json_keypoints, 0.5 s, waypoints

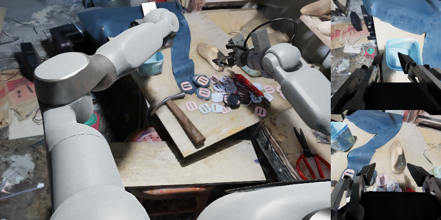R 743 -166 103, 70 28 -65, 41 -91 5, 76. L 772 142 115, 57 13 -81, 22 -97 0, 37. Camera -10 194 838, 57 -13 -81, -10 -99 9
{"right": {"points": [658.1, -200.2, 181.7, 722.7, -122.9, 100.9, 762.3, -209.7, 106.0]}, "left": {"points": [703.3, 126.7, 212.5, 778.5, 114.6, 115.6, 765.9, 169.7, 115.4]}}

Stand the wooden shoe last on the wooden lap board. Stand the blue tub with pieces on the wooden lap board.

{"right": {"points": [690.6, -206.8, 175.7, 751.2, -129.8, 90.2, 792.5, -221.0, 96.1]}, "left": {"points": [706.6, 132.4, 212.6, 781.7, 120.6, 115.4, 767.7, 176.5, 114.9]}}
